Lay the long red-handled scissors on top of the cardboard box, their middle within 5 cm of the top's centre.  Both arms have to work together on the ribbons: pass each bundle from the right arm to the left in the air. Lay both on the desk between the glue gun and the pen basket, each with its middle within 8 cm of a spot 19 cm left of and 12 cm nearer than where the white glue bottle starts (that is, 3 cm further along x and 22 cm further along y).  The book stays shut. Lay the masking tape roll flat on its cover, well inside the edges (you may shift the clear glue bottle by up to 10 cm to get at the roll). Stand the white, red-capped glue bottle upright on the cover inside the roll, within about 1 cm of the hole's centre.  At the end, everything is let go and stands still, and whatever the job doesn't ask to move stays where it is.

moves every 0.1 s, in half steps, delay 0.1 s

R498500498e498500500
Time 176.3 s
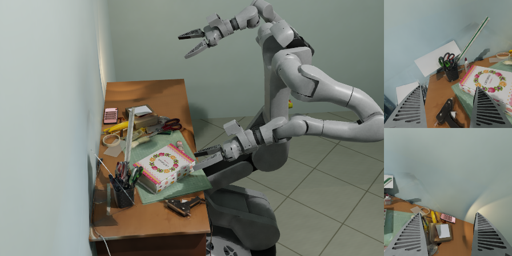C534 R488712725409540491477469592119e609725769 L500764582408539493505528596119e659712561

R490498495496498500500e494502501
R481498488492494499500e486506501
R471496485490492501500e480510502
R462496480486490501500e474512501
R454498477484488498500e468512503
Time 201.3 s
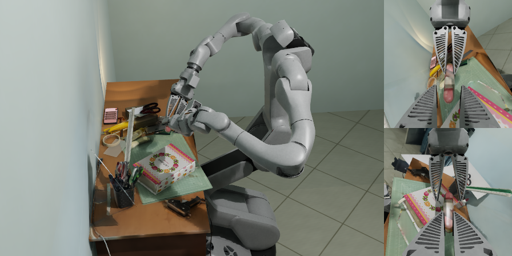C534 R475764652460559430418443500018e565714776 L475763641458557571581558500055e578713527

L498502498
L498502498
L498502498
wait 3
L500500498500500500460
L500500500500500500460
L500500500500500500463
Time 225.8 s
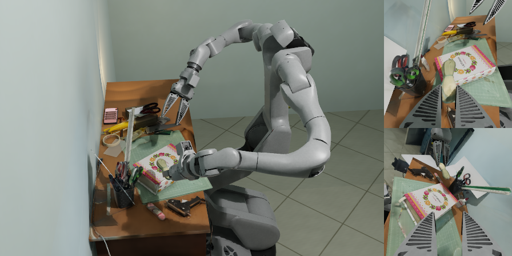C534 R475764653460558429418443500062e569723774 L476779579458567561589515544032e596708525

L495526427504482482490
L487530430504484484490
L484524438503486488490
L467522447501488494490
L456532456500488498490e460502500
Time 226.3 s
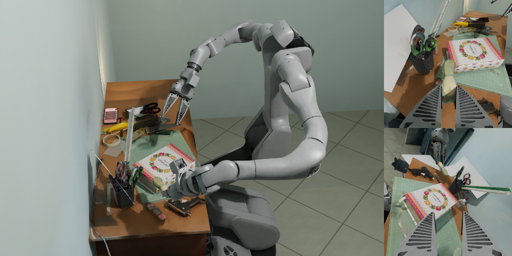C534 R475764653460558429418443500062e569723774 L475787563460571558583501556032e591707525

L448528457500488500490
L444524458498490502490
L440528460498492504490
L441528464500492504490
L462510480500494504490
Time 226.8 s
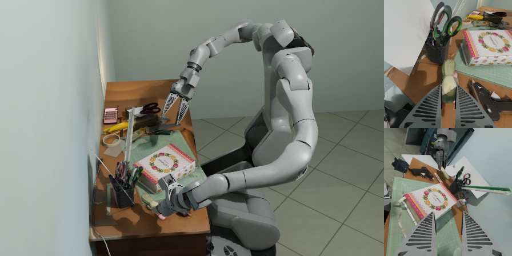C534 R475764653460558429418443500062e569723774 L464798554456572555578500563032e581711526

L473514491
L481530492500498500490e473504505
L480534494e471504505
L477516488
L481514492498498504490
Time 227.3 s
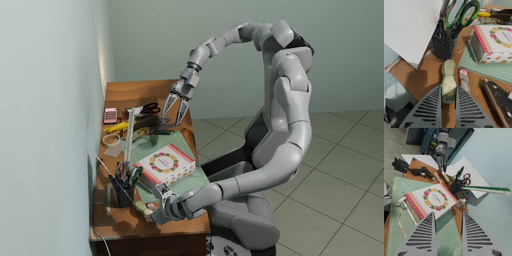C534 R475764653460558429418443500062e569723774 L459804551455571554576500564032e575714528

L490514497
L496516500
L500516498
L498512498e490492499
L498514498e490490499
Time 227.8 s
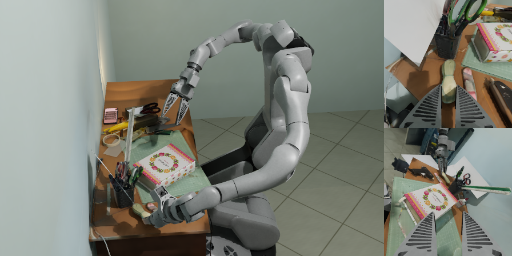C534 R475764653460558429418443500062e569723774 L457808552454571554576500565032e573716529

L495506493
L494504495
L498506500
L498504500
hold
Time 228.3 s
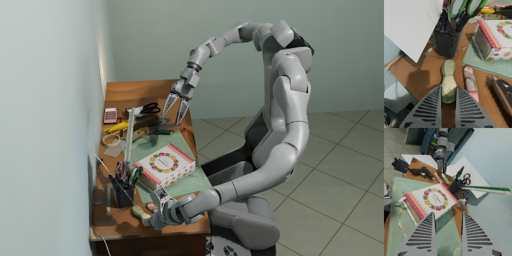C534 R475764653460558429418443500062e569723774 L457810551454571553576501565032e571715529

hold
hold
L500504498
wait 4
L500500500500500498517
L500500500500500498517
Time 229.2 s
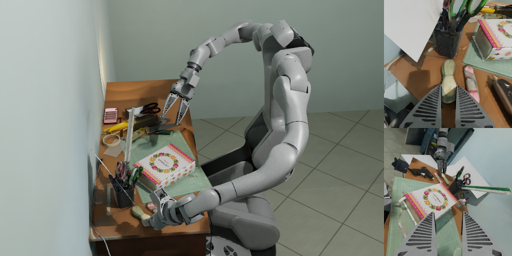C534 R475764653460558429418443500062e569723774 L456810551454571553576501565032e571715529

L502500500502498500516
L504502500
hold
hold
hold
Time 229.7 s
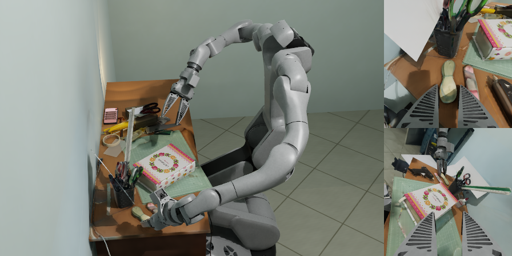C534 R475764653460558429418443500062e569723774 L456810551453571553576501565046e572715529

L502486498
L505476494
L507460489
L511450487
L522444496500496500500
L534444505500490500500
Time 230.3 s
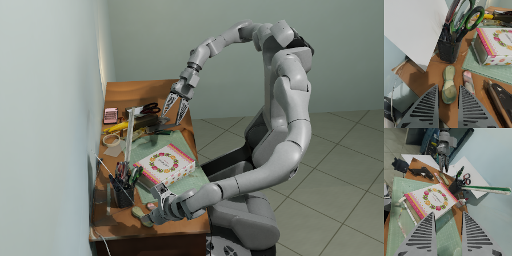C534 R475764653460558429418443500062e569723774 L457800550452570553575501566046e576710527

L553452515502484500500
L568462525502480498500
L574488527503484494500e599492500
L573502531503486492500e594530505
L556524522503490492500
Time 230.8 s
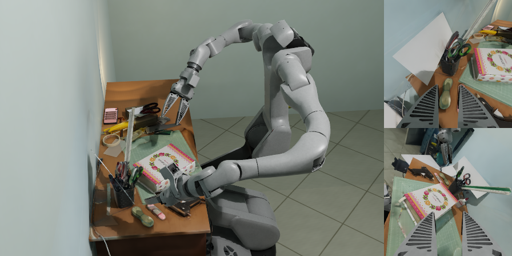C534 R475764653460558429418443500062e569723774 L463782553441566547565504576046e592699524

L529526511503498494500
L506510501
hold
hold
hold
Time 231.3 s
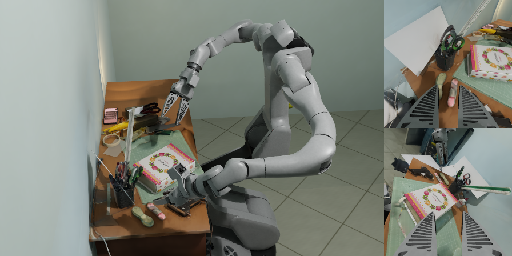C534 R475764653460558429418443500062e569723774 L469785555442567547563500577046e599702525

hold
hold
hold
R487496505498504500500e498502498
R448488515490516499500e497514494
R398480532478534496500e493530485
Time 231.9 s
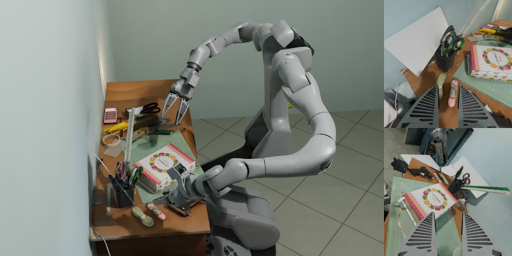C534 R473764654458557430418443503062e569724773 L468785555442567547563500577046e599702525

R354476554469550493500e486546475
R326482575463560488500e479558464
R316498591459566486500e466564453
R320520595460570482500e457566444
R341550587462568476500e444562432
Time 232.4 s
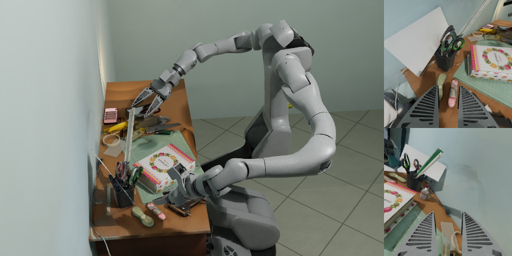C534 R436764670432544442427460556062e564735765 L468785555442567547563501577046e599702525

R367572565467560471500e433556425
R398590534473552467500e425544420
R428594501481542466500e422532418
R454586475489532469500e423522420
R474572459495522471500e431510427
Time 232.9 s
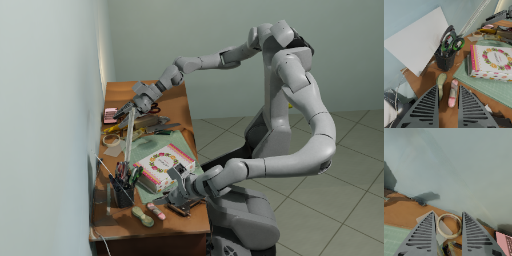C534 R412788681424556467456494590062e550747748 L468785555442567547563501577046e599702525

R489556453500514476500e440502436
R494536459502508484500e453498451
R497516472501504490500e473496471
R497504488e485498487
R496498496
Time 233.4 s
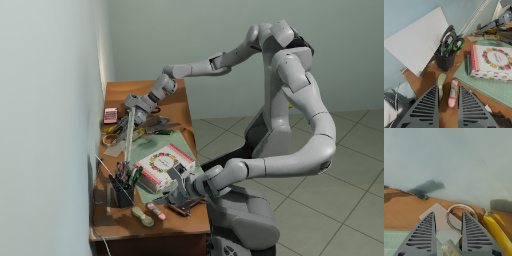C534 R410800673431568474465500594062e539748736 L468785555442567547563501577046e599702525

hold
hold
hold
hold
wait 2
R498508498500500500472
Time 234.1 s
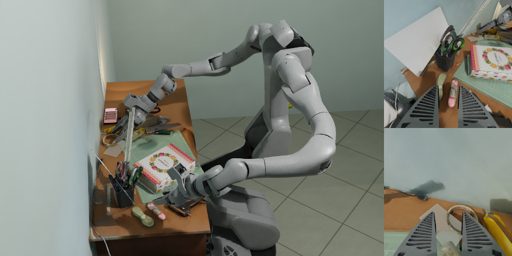C534 R410800673431568474465500594062e538748735 L468785555442567547563501577046e599702525

R494514495500500500472
R490514495500500502487
R490510495
R492508495
R492508495
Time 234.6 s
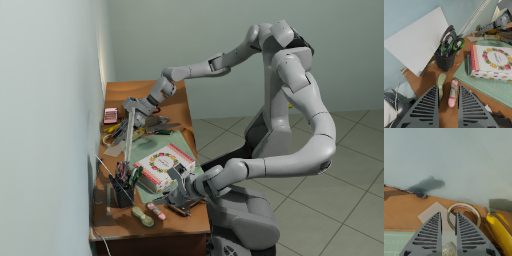C534 R409804672431568475465500594032e538749734 L468785555442567547563501577046e599702525

R493506493
R492506495
R492504495
R492504495
R494504495
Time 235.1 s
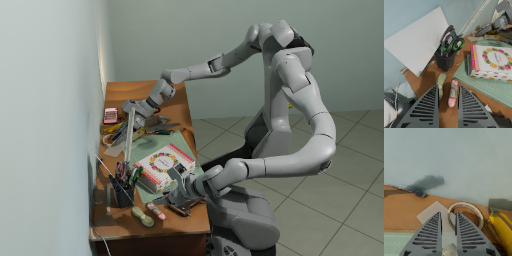C534 R408806671431568475465500594032e538749733 L468785555442567547563501577046e599702525

R494502497
R494502497
R492502495
R494504495
R494502495
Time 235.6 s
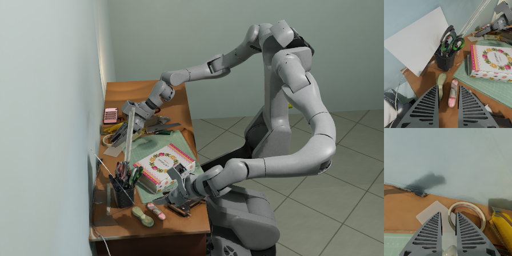C534 R408808671431568475465500594032e538749732 L468785555442567547563501577046e599702525

R494504497
R492504495
R492502495
R494500495
hold
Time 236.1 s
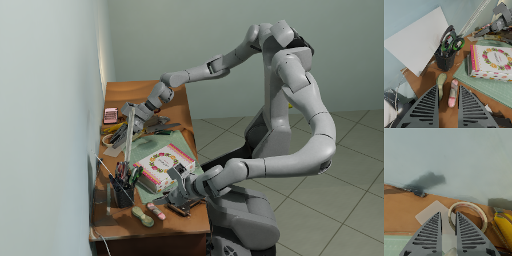C534 R407809670431568475465500594032e537749731 L468785555442567547563501577046e599702525

hold
hold
hold
R500500500498500500468
R500500500500500500468
R500500502500500500486
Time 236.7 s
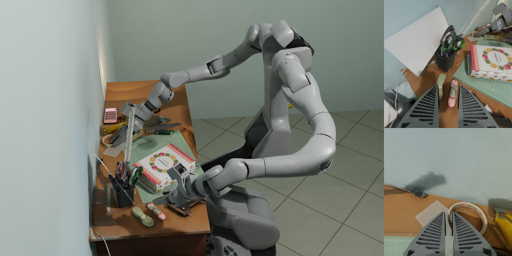C534 R407809670431568474465500594010e537749731 L468785555442567547563501577046e599702525

R500500502500500500495
R500500502500500500495
R500500502500500500495
R506482501
R510462501
R533446493502492500495
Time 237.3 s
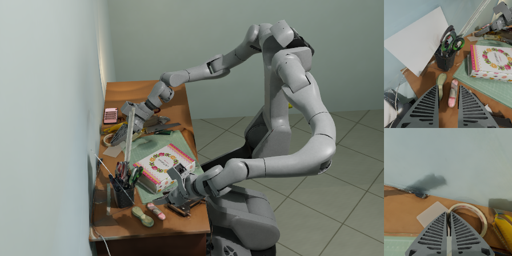C534 R407807670431567474465500594006e538749732 L468785555442567547563501577046e599702525

R554440483502484500495
R569440477504478502495
R575446475506474503495
R579450472506472501495
R577448471506472503495
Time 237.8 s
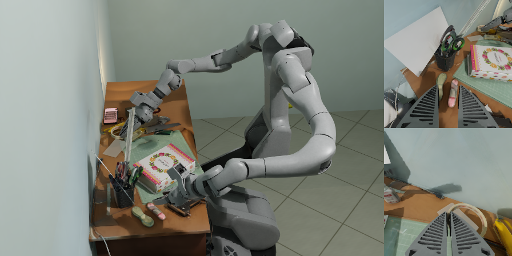C534 R421792664435567464450498586006e540746741 L468785555442567547563501577046e599702525

R577448471504472502495
R579450472504472502495
R577448471506472503495
R577448469506472503495
R558454478504478502495e490456537
